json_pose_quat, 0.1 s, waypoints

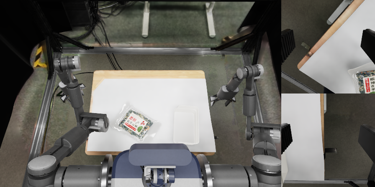R 439 -410 133, -7 2 -100, -2 -100 -2, 75. L 454 419 206, -5 3 -100, 64 -76 -6, 75. Camera -47 39 1350, 42 1 -91, 0 -100 -1
{"right": {"position": [0.439, -0.410, 0.133], "rotation": [0.010, -0.999, 0.010, 0.037], "gripper": 0.075}, "left": {"position": [0.454, 0.419, 0.206], "rotation": [0.024, -0.939, -0.342, 0.018], "gripper": 0.075}}

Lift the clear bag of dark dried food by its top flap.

{}
